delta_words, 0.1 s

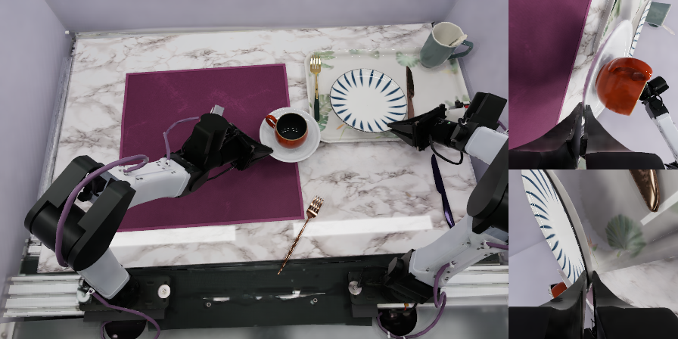R 353 770 416, -44 62 65, 31 79 -54, 6. L 20 755 346, 67 52 53, 40 -85 33, 5. Camera 839, -1 93 36, 100 1 0

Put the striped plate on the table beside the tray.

R left 1 up 13 near 77 tipaway 3 ccw 3 close 6 L right 0 close 5
